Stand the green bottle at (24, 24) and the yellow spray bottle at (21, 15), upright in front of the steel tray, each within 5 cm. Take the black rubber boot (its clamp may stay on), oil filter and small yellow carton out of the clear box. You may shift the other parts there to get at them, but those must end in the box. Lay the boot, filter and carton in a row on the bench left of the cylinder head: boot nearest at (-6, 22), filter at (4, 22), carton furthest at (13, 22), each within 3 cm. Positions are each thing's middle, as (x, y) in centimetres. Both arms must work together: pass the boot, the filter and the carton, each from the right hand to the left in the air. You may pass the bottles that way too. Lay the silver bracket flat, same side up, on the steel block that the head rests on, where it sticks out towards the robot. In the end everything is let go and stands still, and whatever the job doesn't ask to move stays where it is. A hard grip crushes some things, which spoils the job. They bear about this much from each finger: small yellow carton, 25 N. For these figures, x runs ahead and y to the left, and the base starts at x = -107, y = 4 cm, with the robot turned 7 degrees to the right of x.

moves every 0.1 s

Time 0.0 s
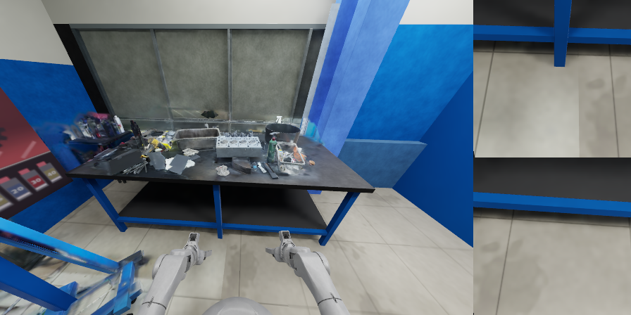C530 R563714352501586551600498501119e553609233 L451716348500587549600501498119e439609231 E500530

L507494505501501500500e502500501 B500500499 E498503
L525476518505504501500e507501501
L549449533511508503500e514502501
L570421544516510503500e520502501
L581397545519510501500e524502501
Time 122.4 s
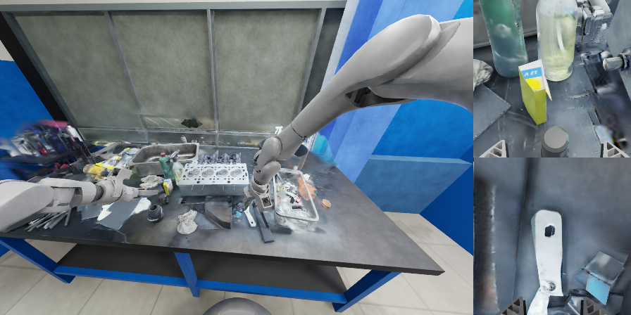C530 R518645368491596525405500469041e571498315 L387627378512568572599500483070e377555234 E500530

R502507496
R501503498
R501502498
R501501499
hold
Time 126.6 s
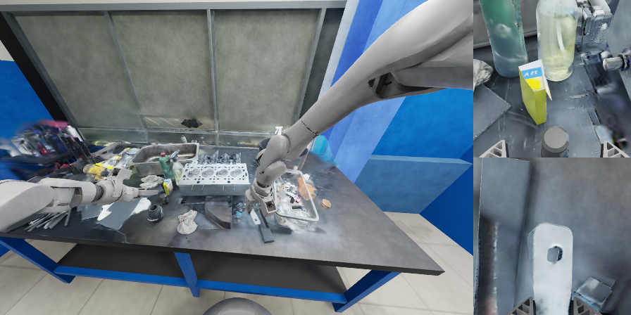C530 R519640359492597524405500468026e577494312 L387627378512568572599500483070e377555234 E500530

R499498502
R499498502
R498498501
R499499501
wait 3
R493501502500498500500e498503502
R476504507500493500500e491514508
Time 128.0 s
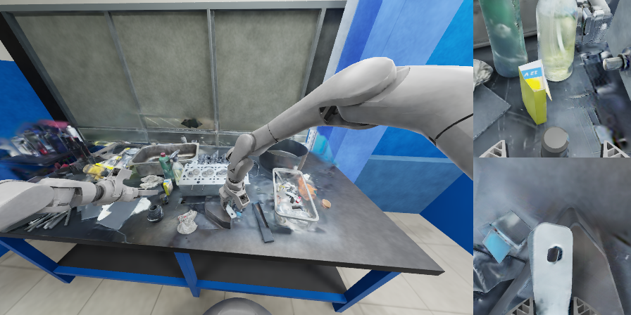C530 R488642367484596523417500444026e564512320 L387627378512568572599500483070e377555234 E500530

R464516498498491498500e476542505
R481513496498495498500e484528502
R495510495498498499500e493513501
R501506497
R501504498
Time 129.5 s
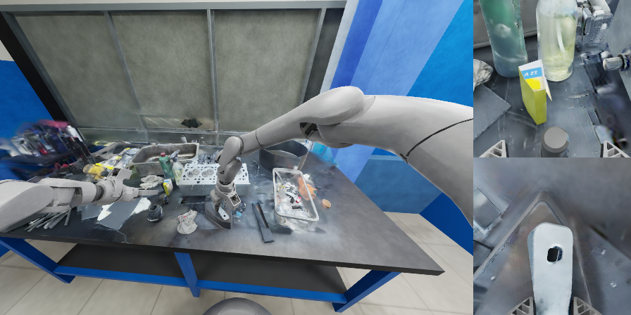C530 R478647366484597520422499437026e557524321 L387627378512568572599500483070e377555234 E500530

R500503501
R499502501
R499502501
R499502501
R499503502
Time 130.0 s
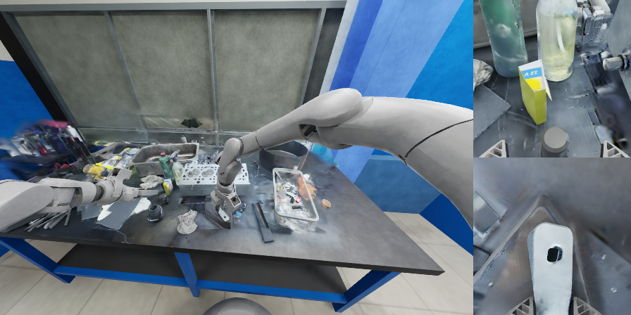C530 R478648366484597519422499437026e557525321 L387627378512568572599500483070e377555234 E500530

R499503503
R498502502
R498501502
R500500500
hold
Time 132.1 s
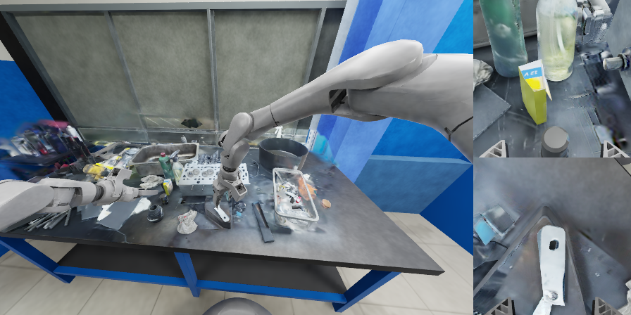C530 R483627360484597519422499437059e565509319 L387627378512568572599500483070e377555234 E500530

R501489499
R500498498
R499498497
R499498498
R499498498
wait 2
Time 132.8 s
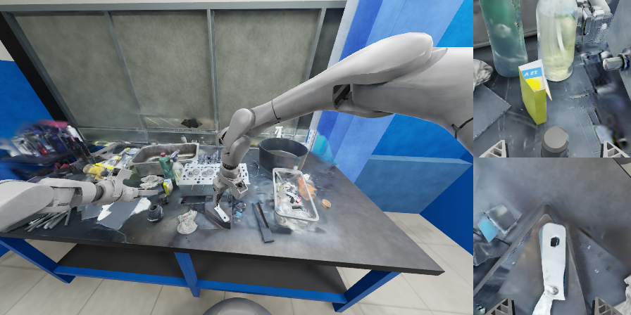C530 R483624360484597520422499437059e566507318 L387627378512568572599500483070e377555234 E500530

hold
hold
hold
hold
hold
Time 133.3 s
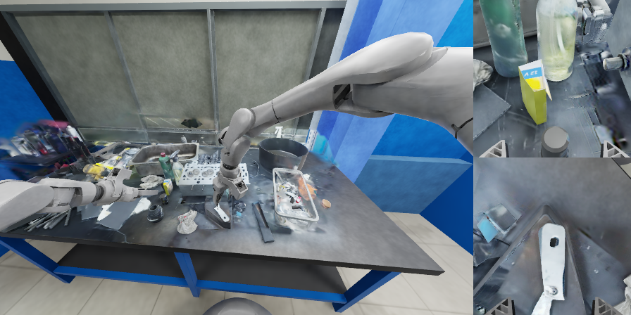C530 R483624360484597519422499437059e566507318 L387627378512568572599500483070e377555234 E500530

hold
hold
hold
hold
hold
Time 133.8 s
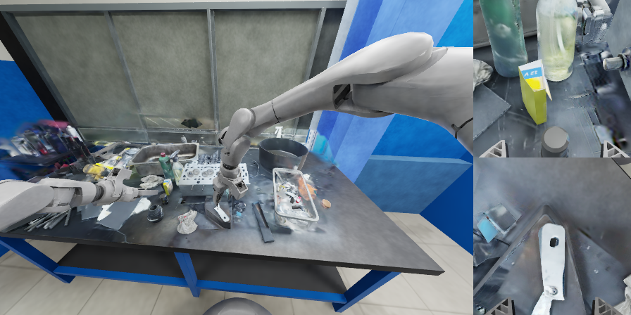C530 R483624360484597519422499437059e566507318 L387627378512568572599500483070e377555234 E500530

done
